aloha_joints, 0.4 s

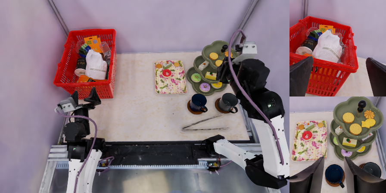R joints 20 53 88 -52 22 7, 255 -279 426, 96 -4 -29, -5 -100 -2, 33. L joints -6 5 27 -3 -14 -10, 206 323 345, 94 15 31, 7 -97 25, 86. Camera -170 27 954, 49 3 -87, 0 -100 -4
[-0.098, 0.080, 0.476, -0.049, -0.240, -0.180, 1.00, 0.350, 0.926, 1.543, -0.904, 0.391, 0.126, 0.38]

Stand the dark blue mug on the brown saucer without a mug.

[-0.098, 0.080, 0.476, -0.049, -0.240, -0.180, 1.00, 0.358, 0.943, 1.535, -0.915, 0.404, 0.125, 0.39]
